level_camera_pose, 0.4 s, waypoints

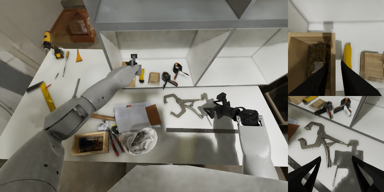R 415 683 290, -35 71 60, 86 0 50, 85. L -68 703 592, 1 81 58, 100 -1 -1, 32. Base. Head 0 62. Camera 798, 0 88 47, 100 0 0
R604671323465571560586500550085 L483676398501581558600499499032 B500500500 E500500

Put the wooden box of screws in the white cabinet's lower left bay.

R604671323465571561587500550086 L484676398502581558600499499036
